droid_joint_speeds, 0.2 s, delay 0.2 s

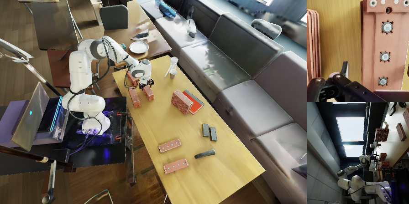R joints 79 40 -33 -123 42 148 83, 398 369 87, -3 -1 -100, 94 34 -3, 89. Camera 379 -481 1173, 6 53 -84, 100 -10 1

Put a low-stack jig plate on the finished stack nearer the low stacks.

[0.00, 0.00, 0.01, -0.01, 0.01, 0.02, -0.01, 0.05]
